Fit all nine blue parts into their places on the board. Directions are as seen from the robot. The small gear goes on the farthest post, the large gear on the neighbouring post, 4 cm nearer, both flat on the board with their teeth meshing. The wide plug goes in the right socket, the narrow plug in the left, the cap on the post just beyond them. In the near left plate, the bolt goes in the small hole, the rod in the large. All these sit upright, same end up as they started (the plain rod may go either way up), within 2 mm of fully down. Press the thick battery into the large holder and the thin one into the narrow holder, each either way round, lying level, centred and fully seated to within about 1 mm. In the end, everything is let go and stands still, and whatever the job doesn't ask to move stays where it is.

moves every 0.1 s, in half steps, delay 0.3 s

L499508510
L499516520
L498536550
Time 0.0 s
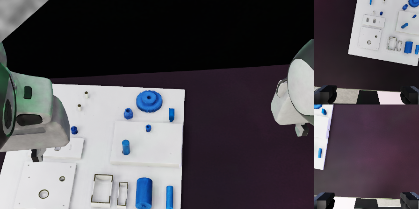C553 R569672369501600497599500513078e583583257 L445670353499600498599501512078e459583241

L497548570
L496566594500502500500
L495574604500506500500
L494578610500508500482
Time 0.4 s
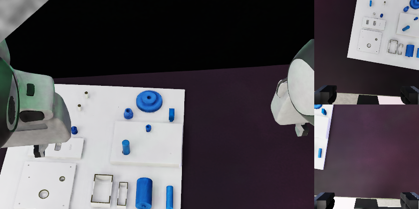C553 R569672369501600497599500513078e583583257 L444677361499600499599501512078e458580254

L492576610500508500482
L494572610500508500478
L494574608500508498490
L494576610500508498475
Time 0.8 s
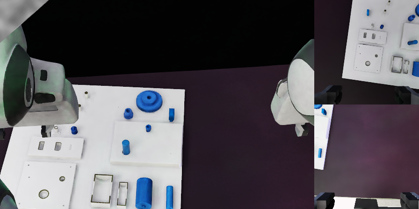C553 R569672369501600497599500513078e583583257 L443693383499600499600501507052e454579284

L494576610502508498491
L494574610502508500488
L494574608500506500500
L494574598500504500500
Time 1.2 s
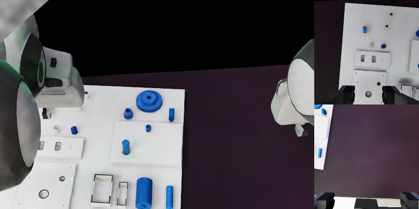C553 R569672369501600497599500513078e583583257 L441711408500600500600500500019e450591314

L495570590500504498500
L496562560
L499558538
L500540512
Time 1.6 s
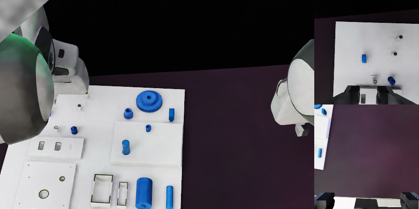C553 R569672369501600497599500513078e583583257 L440725426500600501600500497021e448603330

L501526506
L502508502
hold
hold
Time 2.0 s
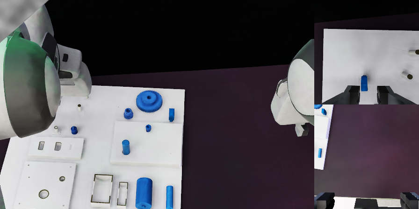C553 R569672369501600497599500513078e583583257 L440735430501600500600499497021e447612337

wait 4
L494502497498496502500
L490504497498490502500
L490506499500490502500
L496506500502492500500
L500514500
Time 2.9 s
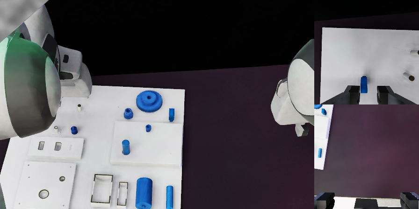C553 R569672369501600497599500513078e583583257 L439735430500600499600500500021e447612338

L498520500
L498522500
L500518502
L500510500
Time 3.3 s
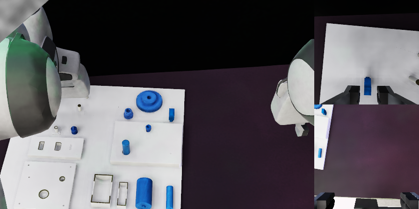C553 R569672369501600497599500513078e583583257 L439738430500600500600500504021e447614339

L500504500
L500500500500500500479
L500500500500500500479
L500500500500500500492
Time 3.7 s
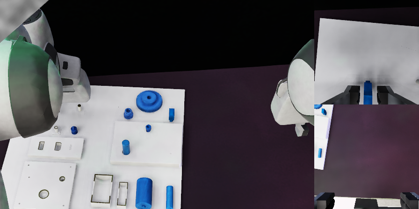C553 R569672369501600497599500513078e583583257 L439740430500600500600500503021e447615340

L498500500500500500492
L500500500500500500492
hold
hold
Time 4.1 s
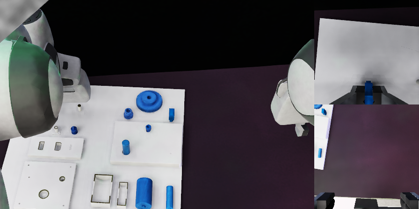C553 R569672369501600497599500513078e583583257 L439740430500600500600500503008e447615340

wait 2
L500488500
L500476498
L500466472498502500492
L499468445498506500492
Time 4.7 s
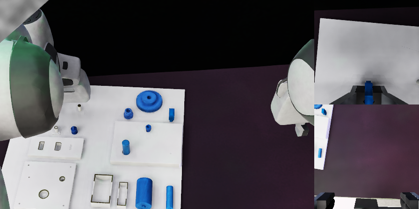C553 R569672369501600497599500513078e583583257 L439740430500600500600500503008e447614339

L496482419500508500492
L494494406502510500492
L496506417502508500492
L498508435502506500492
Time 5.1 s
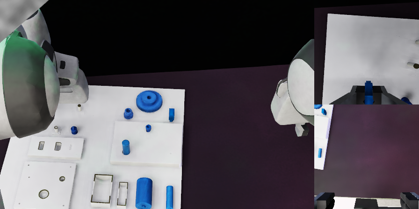C553 R569672369501600497599500513078e583583257 L438734418500600499600500499008e447606333

L500512466
L502514482
L500508496
hold
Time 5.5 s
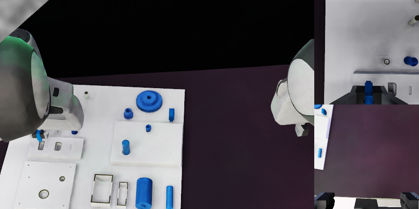C553 R569672369501600497599500513078e583583257 L437736407500600500600500496008e447601329

hold
hold
L502502500
L502506500
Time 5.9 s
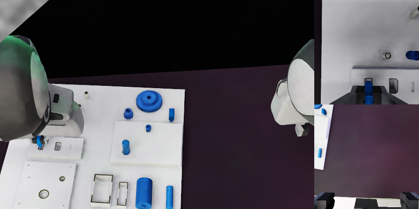C553 R569672369501600497599500513078e583583257 L437737406500600500600500495008e447602329

L500508500
L500508500
L500506500
L500504500
L500508500
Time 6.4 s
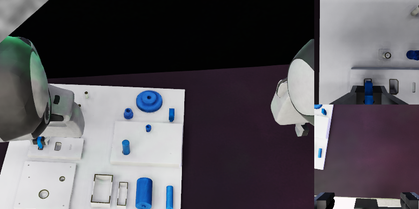C553 R569672369501600497599500513078e583583257 L438738406500600500600500495008e446602329

L500510502
L500512502
L500512502
L500506500
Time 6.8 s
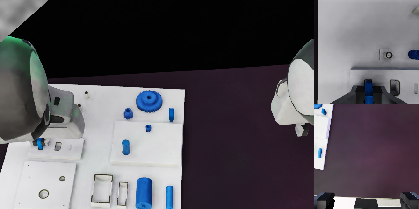C553 R569672369501600497599500513078e583583257 L438739406500600500600500495008e446603330

hold
hold
hold
L500500500500500500514
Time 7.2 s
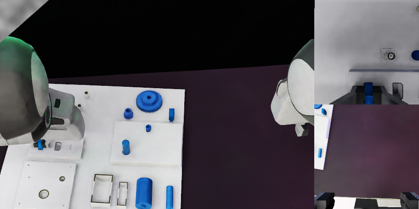C553 R569672369501600497599500513078e583583257 L438741406500600500600500495008e446604331

L500500500500500500509
L500486500500500500508
L500472500
L508450501
L516440500
L553456511
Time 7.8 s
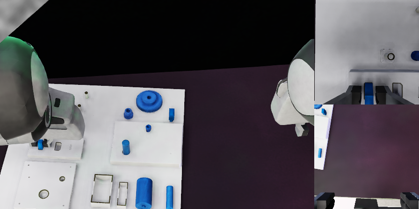C553 R569672369501600497599500513078e583583257 L437738407500600500600500495015e447602329

L582476518
L617496531
L623500536
L624500540500498500507
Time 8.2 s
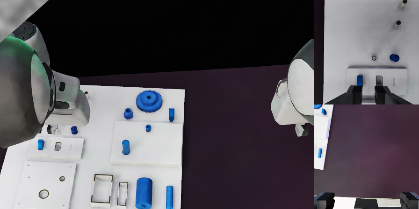C553 R569672369501600497599500513078e583583257 L451729410500600500600500495015e452599326

L624502538500496500507
L624500538498498500506
L624500538
L616500537
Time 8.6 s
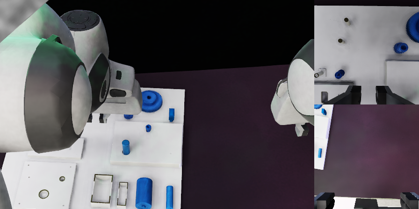C553 R569672369501600497599500513078e583583257 L478729417501600501600499496021e462603330

L607504534
L583514527
L564520522
L531524512
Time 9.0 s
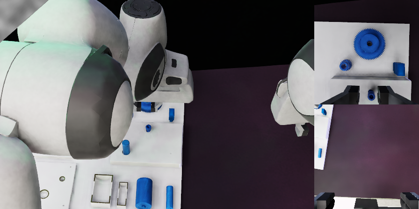C553 R569672369501600497599500513078e583583257 L500729424501600500600499496022e469608334

L513520506
L500508502
hold
hold
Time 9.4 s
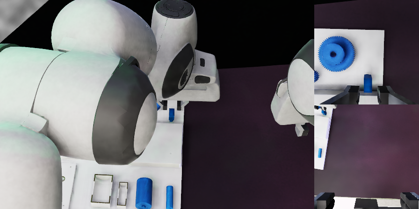C553 R569672369501600497599500513078e583583257 L509734426501600500600499497022e474614337

hold
hold
L500512500500498502500
L500524500
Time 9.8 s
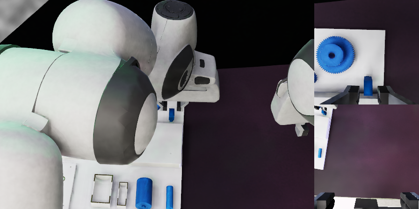C553 R569672369501600497599500513078e583583257 L509734427501600500600499497022e474615337

L502532500
L502528502
L500514502
L500506502
L502502502502498500478
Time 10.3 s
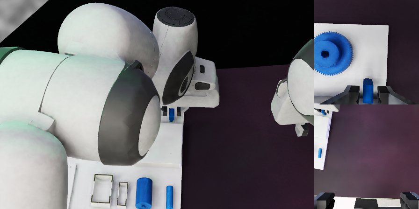C553 R569672369501600497599500513078e583583257 L509740426500600499600500497022e475618339

L502502502502498500478
L500502500500500500489
L498504500500500500489
L500502500500500500489
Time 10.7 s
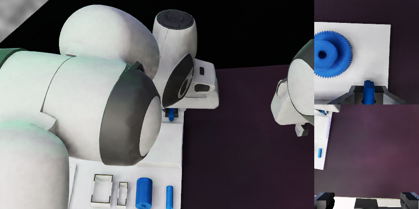C553 R569672369501600497599500513078e583583257 L509740427500600500600500498011e475618339

L500502500
L498490500
L498478500
L473464491
L450462480
L411476467
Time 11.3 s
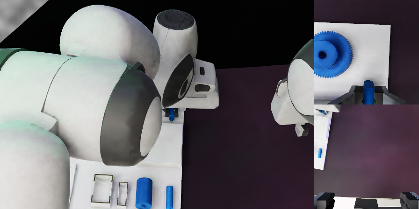C553 R569672369501600497599500513078e583583257 L509739427500600500600500498011e474616338

L394492462500502498490
L382500457
L382496457
L385494455500504498490
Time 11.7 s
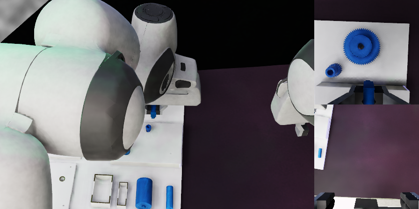C553 R569672369501600497599500513078e583583257 L492734422499600500600501498011e468609334

L385494455
L394498461
L406498466
L429502473
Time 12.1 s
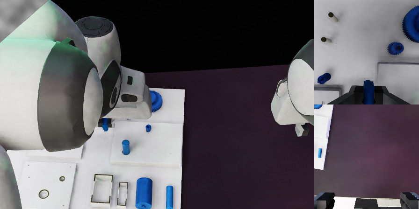C553 R569672369501600497599500513078e583583257 L463734412500600500600500496011e457602330

L442506479
L469512488
L487514494
L500508498
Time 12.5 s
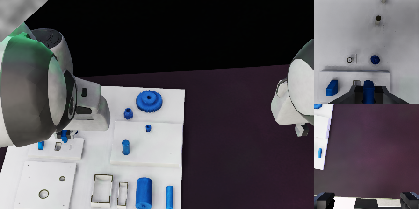C553 R569672369501600497599500513078e583583257 L448735406500600500600500496011e451600328

hold
L502496502
hold
hold
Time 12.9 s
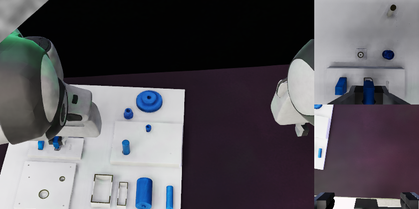C553 R569672369501600497599500513078e583583257 L447737406500600500600500496011e450601328

hold
L500500498
L500504498
L500506498
L500506500
L500508500
L500508500
L500510502
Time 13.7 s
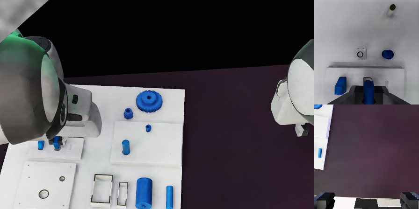C553 R569672369501600497599500513078e583583257 L447737406500600500600500496011e450601329

L500512502
L500512502
L500514502
L500508502
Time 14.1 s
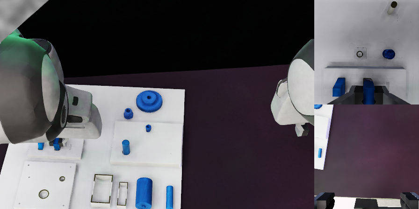C553 R569672369501600497599500513078e583583257 L447738406500600500600500496011e449602329

L500504502
hold
hold
hold
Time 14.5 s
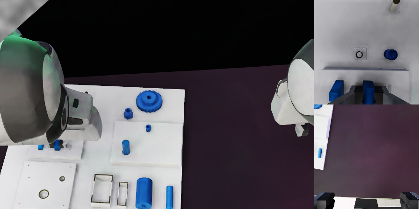C553 R569672369501600497599500513078e583583257 L447740406500600500600500496011e449603330

hold
L500502500500502500514
L500500500500502500509
L500484500500500500509
L500468500
L510452513
L523450527
L536478547500500500505
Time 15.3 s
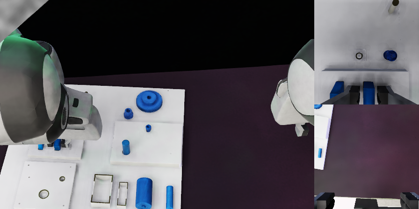C553 R569672369501600497599500513078e583583257 L447737406500600500600500495019e450602329

L541504556500500500505
L526526537
L508526517
L496508500
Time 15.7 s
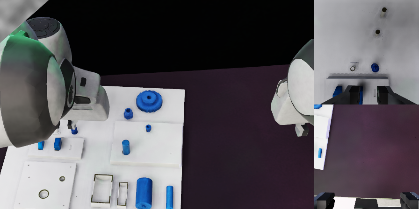C553 R569672369501600497599500513078e583583257 L454733416500600501600500495023e452602329

hold
L500496500
hold
hold
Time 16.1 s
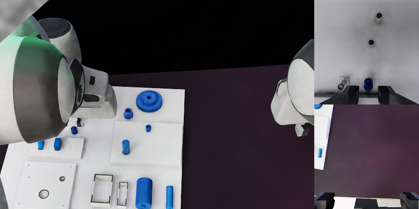C553 R569672369501600497599500513078e583583257 L454736417500600501600500495023e453605332

hold
hold
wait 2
L500514498
L500528498
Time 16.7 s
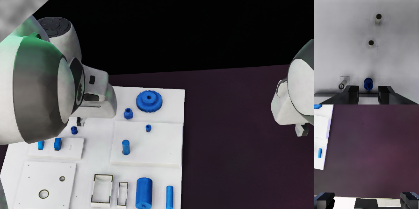C553 R569672369501600497599500513078e583583257 L454735417500600500600500495023e453605333

L502536500
L500534504
L500518504
L500508504
L500502504500500500477
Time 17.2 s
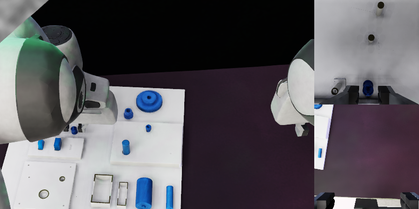C553 R569672369501600497599500513078e583583257 L454742416500600500600500495023e452608335

L500502502500500500477
L500502502500500500488
L500502502500500500488
L500502502500500500488
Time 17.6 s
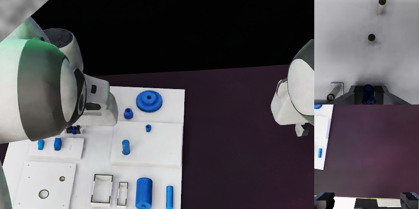C553 R569672369501600497599500513078e583583257 L454742417500600500600500495012e452608335

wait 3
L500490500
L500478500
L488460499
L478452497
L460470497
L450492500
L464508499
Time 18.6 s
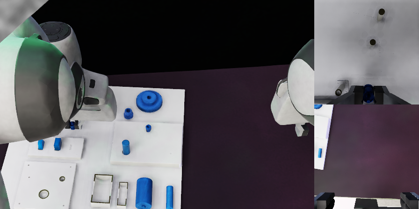C553 R569672369501600497599500513078e583583257 L451735417500600500600500495012e451606333

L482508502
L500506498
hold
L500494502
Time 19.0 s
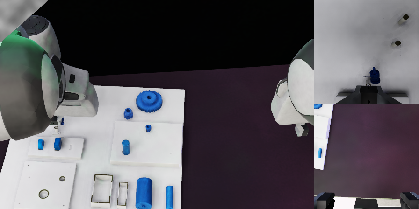C553 R569672369501600497599500513078e583583257 L444736417500600500600500495000e448605332

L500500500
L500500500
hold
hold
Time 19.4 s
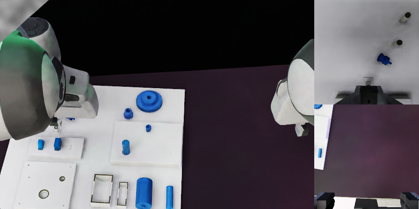C553 R569672369501600497599500513078e583583257 L444736417500600500600500495000e448605333

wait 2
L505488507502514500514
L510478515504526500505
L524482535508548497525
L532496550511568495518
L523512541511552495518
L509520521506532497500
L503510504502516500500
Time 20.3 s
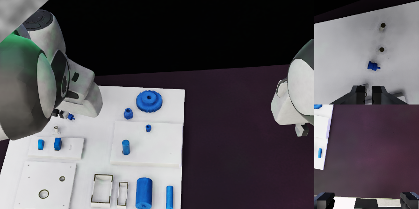C553 R569672369501600497599500513078e583583257 L449733424503600505591500460027e447606333

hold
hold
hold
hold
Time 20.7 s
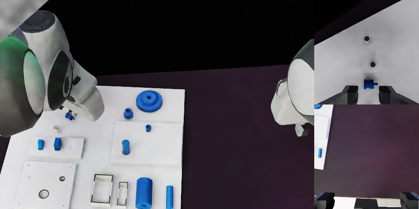C553 R569672369501600497599500513078e583583257 L450735427505600508585500447025e444609335

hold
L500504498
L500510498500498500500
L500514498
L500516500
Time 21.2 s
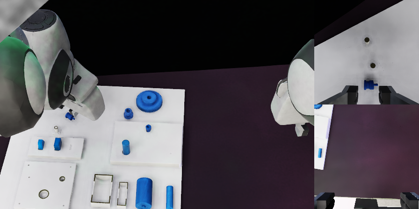C553 R569672369501600497599500513078e583583257 L450736427505600507585500447025e444610336

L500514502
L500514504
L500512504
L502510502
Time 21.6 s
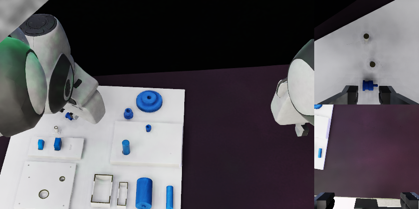C553 R569672369501600497599500513078e583583257 L450738426505600507585500448025e444611336

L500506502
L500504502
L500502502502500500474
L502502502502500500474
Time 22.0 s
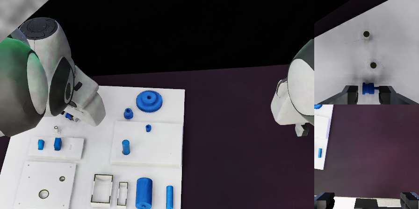C553 R569672369501600497599500513078e583583257 L451740426505600507585500448025e444612337

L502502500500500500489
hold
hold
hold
